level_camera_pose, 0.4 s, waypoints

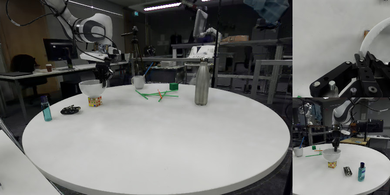R -239 178 862, -11 99 5, -91 -12 40, 7. Camera 300, -1 28 96, 100 3 0
R440544465489599505409488540007

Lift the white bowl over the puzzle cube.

R440544465488599505409487540000
